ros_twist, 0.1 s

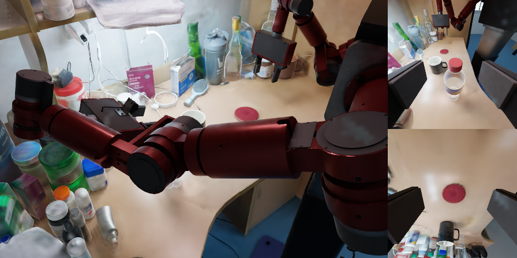R 367 -283 148, 4 18 -98, -95 30 2, 77. L 472 285 286, -32 -86 -39, -94 34 1, 70. Camera 57 750 798, 39 -64 -66, -85 -52 0

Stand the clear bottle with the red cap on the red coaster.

right_twist: {linear: {x: 0.000, y: 0.000, z: 0.000}, angular: {x: 0.00, y: 0.00, z: 0.00}}
right_gripper: {position: 0.077}
left_twist: {linear: {x: -0.038, y: -0.087, z: -0.053}, angular: {x: 0.01, y: -0.02, z: 0.01}}
left_gripper: {position: 0.058}
